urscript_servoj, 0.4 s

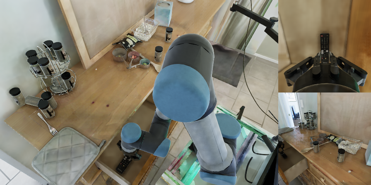R joints -156 -62 146 -179 -91 105, 276 265 111, 9 2 -100, -98 -16 -9, 30. Camera 3 480 1054, 42 -46 -78, -73 -68 0
servoj([-2.7169, -1.0895, 2.5524, -3.1231, -1.5940, 1.8379])
rq_move(166)

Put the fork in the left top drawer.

servoj([-2.7138, -1.0983, 2.5515, -3.1165, -1.5943, 1.8408])
